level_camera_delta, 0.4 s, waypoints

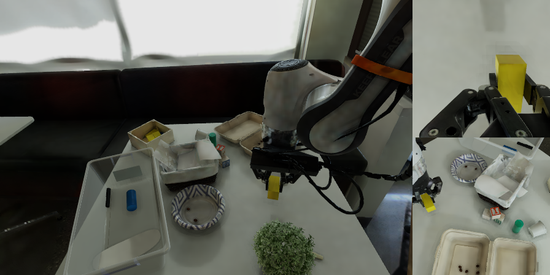R 159 485 434, 2 100 0, -96 2 27, 30. Camera 544, -4 57 82, 100 7 0

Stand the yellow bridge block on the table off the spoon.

R544516513500509503471
